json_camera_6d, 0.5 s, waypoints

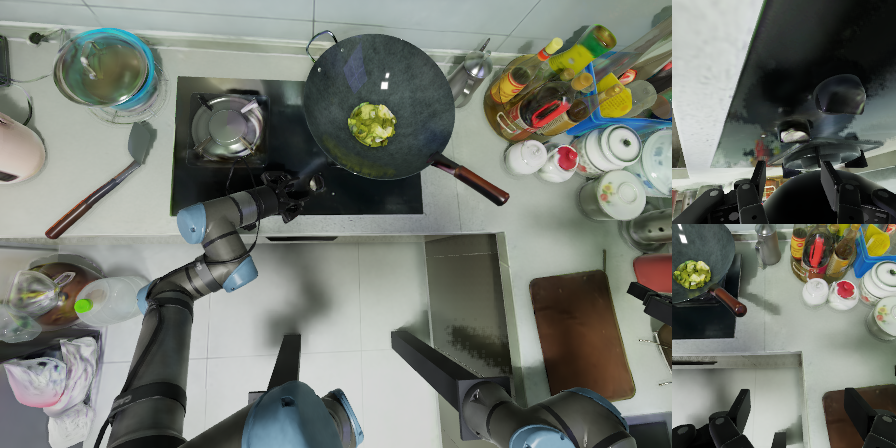R 535 104 479, -10 -34 93, 99 0 10, 88. L -98 -95 789, 60 -32 73, -46 -89 -1, 56. Camera 848, 10 -14 -98
{"right": {"position": [0.535, 0.104, 0.479], "rotation": [0.033, -0.940, -0.340, 0.995, -0.002, 0.103], "gripper": 0.088}, "left": {"position": [-0.098, -0.095, 0.789], "rotation": [-0.653, 0.326, 0.684, -0.458, -0.889, -0.014], "gripper": 0.056}}

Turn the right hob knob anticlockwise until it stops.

{"right": {"position": [0.535, 0.104, 0.479], "rotation": [0.033, -0.940, -0.340, 0.995, -0.002, 0.103], "gripper": 0.088}, "left": {"position": [-0.094, -0.105, 0.807], "rotation": [-0.584, 0.407, 0.702, -0.511, -0.857, 0.072], "gripper": 0.056}}
